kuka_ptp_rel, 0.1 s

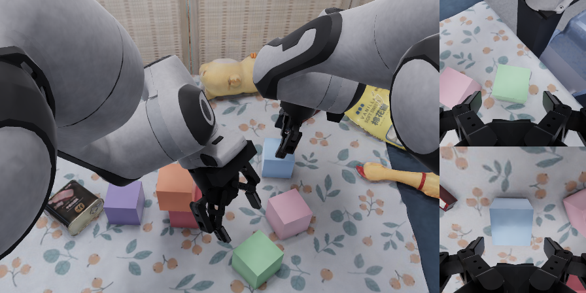R joints 15 20 -1 -121 21 143 43, 565 -85 107, 0 21 -98, -100 2 0, 85. L joints -19 0 -3 -146 -44 127 92, 330 -1 137, -34 -46 -82, -80 60 0, 85. Camera -56 23 804, 65 3 -76, 6 -100 1

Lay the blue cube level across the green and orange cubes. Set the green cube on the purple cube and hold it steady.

R: PTP_REL {A1 -0.22, A2 0.34, A3 0.01, A4 0.17, A5 0.08, A6 0.13, A7 -0.29}
L: PTP_REL {A1 -0.19, A2 1.19, A3 -0.22, A4 0.71, A5 0.26, A6 -0.16, A7 0.73}
